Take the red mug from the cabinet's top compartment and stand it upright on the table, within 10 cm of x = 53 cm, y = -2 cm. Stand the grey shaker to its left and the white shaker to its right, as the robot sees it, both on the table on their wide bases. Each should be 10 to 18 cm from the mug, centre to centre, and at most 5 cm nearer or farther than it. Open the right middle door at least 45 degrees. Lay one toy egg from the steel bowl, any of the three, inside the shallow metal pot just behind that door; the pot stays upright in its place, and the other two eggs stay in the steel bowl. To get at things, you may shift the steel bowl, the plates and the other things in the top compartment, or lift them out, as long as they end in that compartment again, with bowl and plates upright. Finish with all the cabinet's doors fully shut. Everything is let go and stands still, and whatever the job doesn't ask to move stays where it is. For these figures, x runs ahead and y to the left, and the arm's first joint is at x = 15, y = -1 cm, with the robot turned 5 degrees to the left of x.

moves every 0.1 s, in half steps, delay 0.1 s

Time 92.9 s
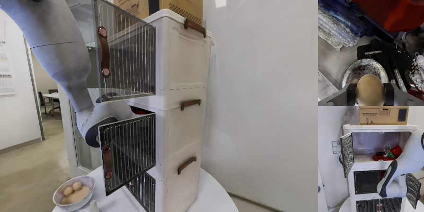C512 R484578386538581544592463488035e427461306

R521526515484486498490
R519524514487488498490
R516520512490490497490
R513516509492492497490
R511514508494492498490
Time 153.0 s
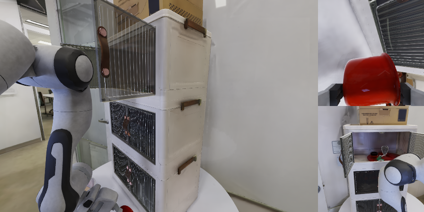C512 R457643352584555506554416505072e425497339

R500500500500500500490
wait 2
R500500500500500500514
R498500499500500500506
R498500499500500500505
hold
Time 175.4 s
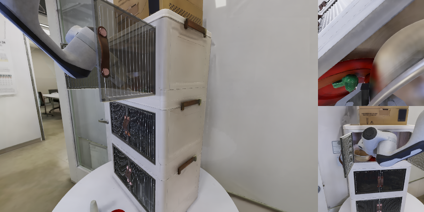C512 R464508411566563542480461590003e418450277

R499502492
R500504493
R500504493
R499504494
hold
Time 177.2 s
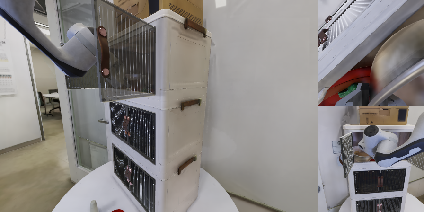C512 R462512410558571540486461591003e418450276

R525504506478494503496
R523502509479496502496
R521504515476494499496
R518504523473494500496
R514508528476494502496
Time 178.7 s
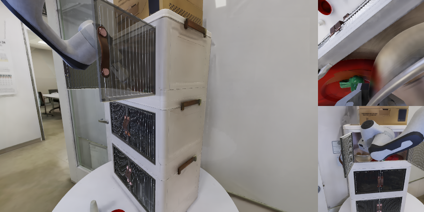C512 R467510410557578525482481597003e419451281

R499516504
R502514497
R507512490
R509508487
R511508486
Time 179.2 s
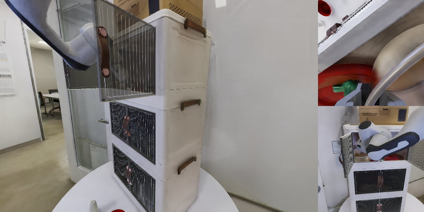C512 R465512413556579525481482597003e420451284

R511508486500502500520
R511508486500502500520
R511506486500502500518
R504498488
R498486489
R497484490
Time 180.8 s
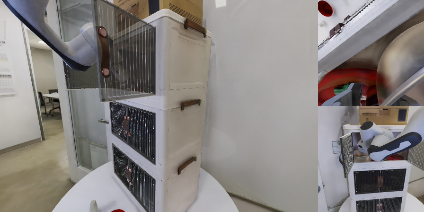C512 R466512411556579525482483597024e420451282

R501500506
R501500506
R501500506
R501500506
R501500506
R501500506
R501500506
R501500506
R501500506
R501500506
R501500506
R502500504
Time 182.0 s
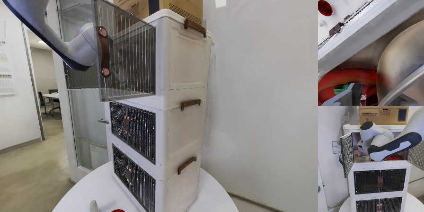C512 R466512411556579525482483597024e420451282

R502500504
hold
hold
hold
hold
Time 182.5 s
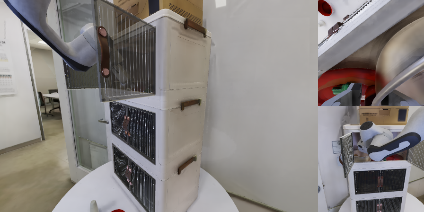C512 R466512411556579525482482597024e420451283

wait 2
R492488494505496494500
R483474490511492488500
R471460486517488483500
R460450473520484480500
R452448454519484481500
R446450438516484485500
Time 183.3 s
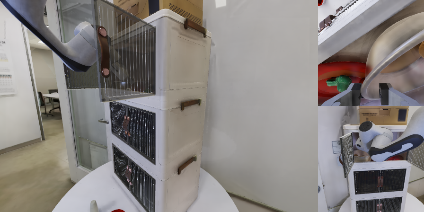C512 R464507414562571534475477594024e419451280

R431452412512484491500
R418452392508482493500
R392450383503472492500
R369448381499460487500
R354448392496446482516
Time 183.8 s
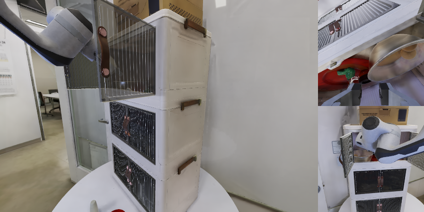C512 R451497404562563546462473589024e413449264

R349450401491438478516
R358454413489436477530
R369460425489438477520
R388468443490448480526
R403476456489456484513
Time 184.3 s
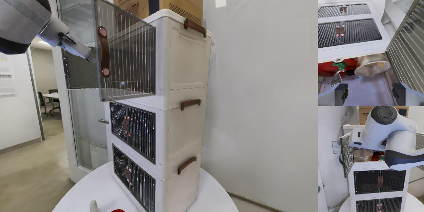C512 R425485392552555565430483570064e410452244

R407480471489462487512
R406480483489464487500
R412480492490470490500
R417476498492474491500
R429478505492480494500
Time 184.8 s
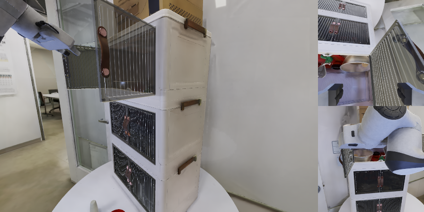C512 R408479390543552574416493554075e412453239

R437482511492484494500
R443486527491486496500
R445486541489488494500
R467492555488490496500
R488496561490492497500
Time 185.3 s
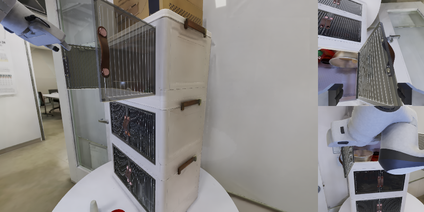C512 R397475394539550578411497546075e412452242

R508500560490496497500
R520502557491496498500
R520500540494498498500
R515498523495496496500
R507498510497496498500
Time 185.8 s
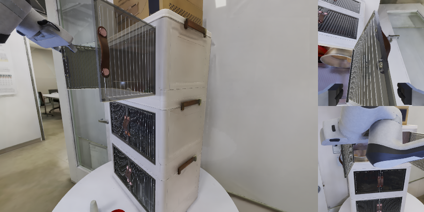C512 R397475403538552576411498546075e412450252

R503496502498496496500
R504496498498496496500
R504496498498496496500
R504498498
R504498498
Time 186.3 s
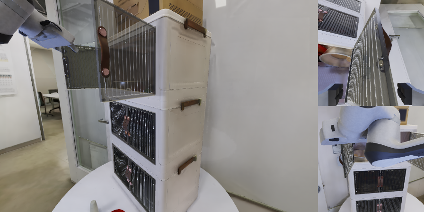C512 R398475404538552576411499545075e412450253

hold
hold
hold
R498500496
R498500496
R498502496
R498502496
R498502496
R498502496
R498502496
R498502496
R498502496
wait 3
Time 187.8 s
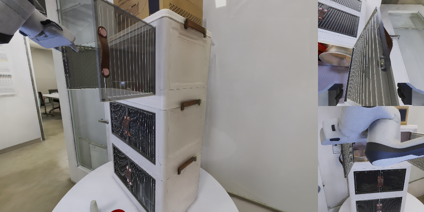C512 R398474404538552577410500544075e412450253

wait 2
R507502483
R514502471
R524502458
R530500450500502500500
R547500440501504498500
R560500435501506498500
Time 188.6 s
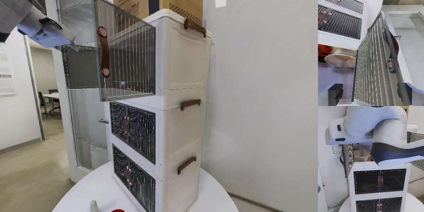C512 R402475399538553576411499545075e413451248

R551500448
R556500447501506498500
R562500449501506498500
R559502454501506498500
R570500455501506496500
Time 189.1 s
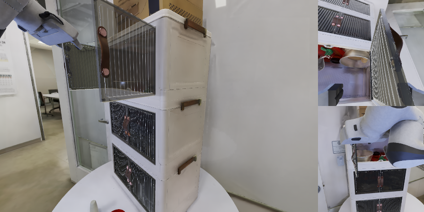C512 R412475390542552574413499550075e415454237

R576500457502508494500
R578498461502508494500
R587496467505508494500
R595496473504510491500
R595494478504510491500
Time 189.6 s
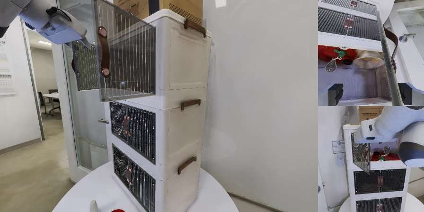C512 R426475383545553572416497554075e416457230

R598494488504510491500
R601494498504510491500
R596494504504510488500
R597494517504510488500
R596494528503512490500
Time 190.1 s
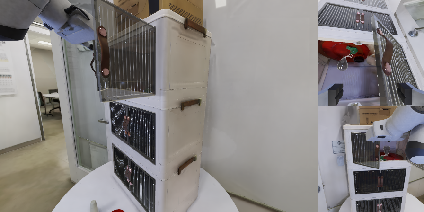C512 R443475380550551570420497560075e416458228

R581496535502510491500
R577494544500510490500
R569490551500508490500
R564486552503508490500
R550486547502506491500
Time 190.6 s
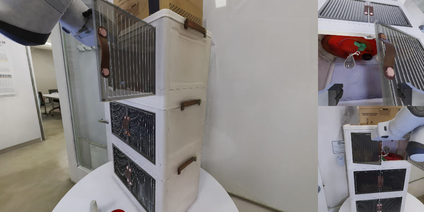C512 R455476381554550568423498563075e415456232

R542488544502506491500
R538488540503506492500
R534486538503504492500
R534488538503504492500
R534488538503504492500
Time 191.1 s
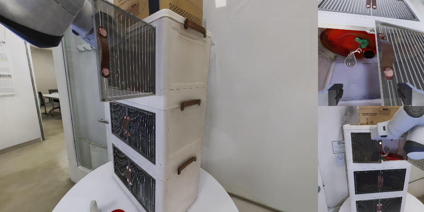C512 R460476385555549567424499564075e416454237

R534488538503504492500
R534488538502504494500
R534488538502504494500
R529488534502504494500
R523490532502504494500
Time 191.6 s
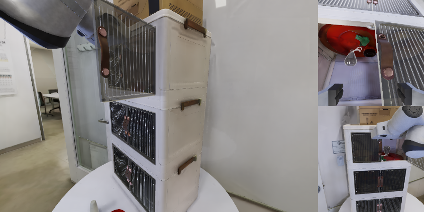C512 R463476387556549567424498565075e416453240

R519490529503502492500
R517490525503502492500
R518490523503502492500
R518490523502504494500
R515492521502504497500
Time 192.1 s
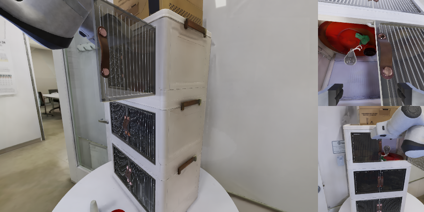C512 R464476388556548567424499565075e416453241

R511494518
R511494518
R495494504
R477494488
R465494447501510498500
R454494404500518500500
R457496349497530500500
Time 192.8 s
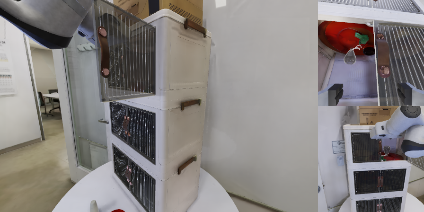C512 R462475387557548566425500566075e415454239

R460498309497538500500
R461500287496544502500
R459504283496548505500
R471510297496546505500
R483516314499542504500
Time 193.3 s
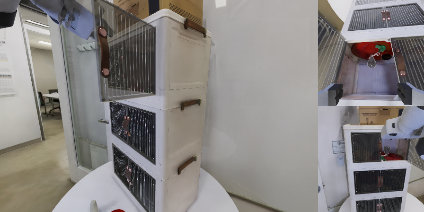C512 R456472359571550549442502582075e409465218

R501520344500534503500
R510522366502528504500
R514522391502522504500
R512522407500516503500
R517522416500514503500
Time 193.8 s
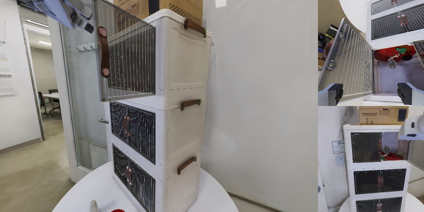C512 R457472335579550535459500591075e404480203

R528522419498514503500
R543520438498510503500
R555518459496506502500
R559514481
R560512500
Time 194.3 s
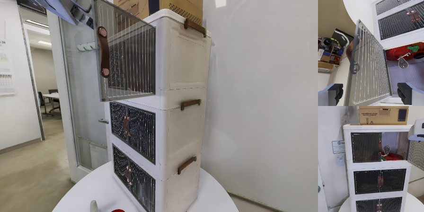C512 R464473325580551530466498594075e401486199

R541512505
R525512506494498498500
R511510506494498498500
R504506501494500498500e482496507
R504504498e484498505
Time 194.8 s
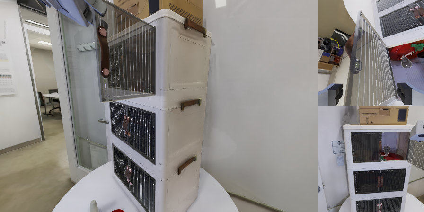C512 R470474326580552530466497594075e402484199

R504504498
R501504498
R500504500
R497504500
R497504500
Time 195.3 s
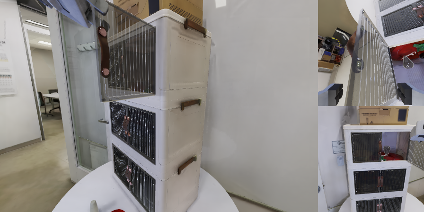C512 R471474326581551529466500594075e401484200

R497502500
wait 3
R489502512502498501500
R479502522
R471502533500496500500
R465502541500494500500
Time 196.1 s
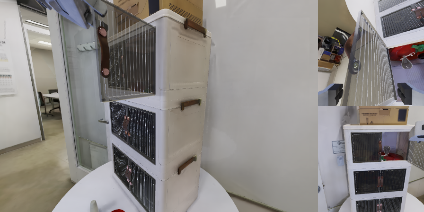C512 R469474327581551530465500594075e400483201

R456500557503492500500
R445498571504488501500
R454496558506492502500
R451494566505490504500
R448492574505488504500
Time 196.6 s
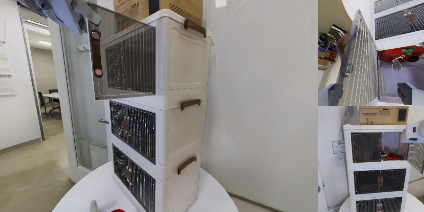C512 R462476335580550534459503591075e400479204

R453490570505490504500
R453490580505488504500
R452490589505486504500
R455490588506486505500
R460492598506486505500
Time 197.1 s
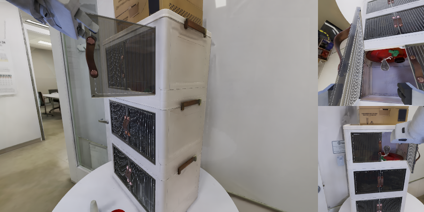C512 R454476347576549542451503587075e402473209

R466490604506484502500
R474490600506486502500
R484490605504484501500
R494488610506484499500
R500486604506484499500
